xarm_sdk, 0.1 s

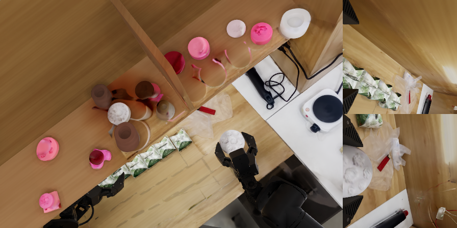R 530 -93 128, 69 42 -58, 52 -86 -1, 87. L 375 333 129, 78 -24 -57, -29 -96 0, 108. Camera 319 -164 1309, 22 24 -94, 16 -96 -21
right.set_servo_cartesian([529.6, -93.5, 128.2, -179.1, -54.2, 30.4])
right.set_gripper_position(686)
left.set_servo_cartesian([374.6, 332.8, 128.8, 179.6, -54.9, -16.5])
left.set_gripper_position(850)

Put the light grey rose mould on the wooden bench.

right.set_servo_cartesian([521.7, -87.2, 87.8, -178.0, -53.3, 29.0])
right.set_gripper_position(576)
